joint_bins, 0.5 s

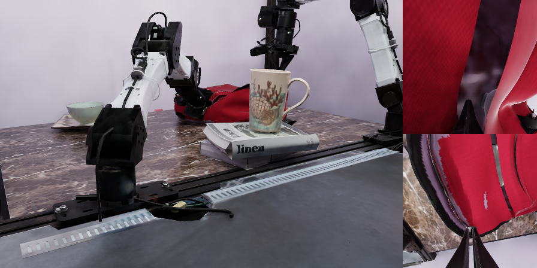R joints 18 111 108 -83 -5 -61, 366 -287 168, 3 12 -99, 97 -24 0, 8. L joints -41 152 123 -9 17 -67, 483 -81 24, 37 -71 -60, 12 -60 79, 0. Camera -552 563 269, 83 -49 -25, -51 -86 -1

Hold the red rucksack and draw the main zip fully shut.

128 129 129 127 128 128 0 128 127 126 129 128 128 0
